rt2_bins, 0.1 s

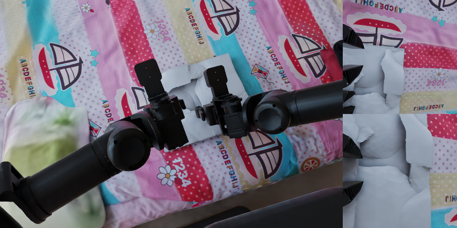R 411 -152 39, 44 4 -90, 0 -100 -5, 38. L 425 -12 164, 47 -8 -88, 0 -100 9, 27. Camera 160 54 929, 29 -10 -95, -34 -94 0

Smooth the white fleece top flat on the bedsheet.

0 128 127 128 127 128 127 255 128 128 128 128 128 128 179
